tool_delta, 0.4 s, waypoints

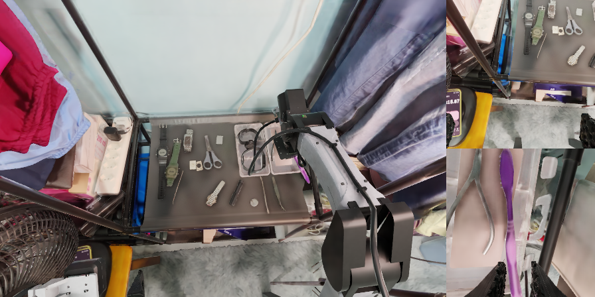R 210 682 317, 26 93 27, 92 -32 22, 21. L -176 454 -23, -8 73 68, 99 0 12, 94. Camera 754, 0 91 41, 100 0 0

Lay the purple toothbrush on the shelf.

R484493526491494493502 L500500500
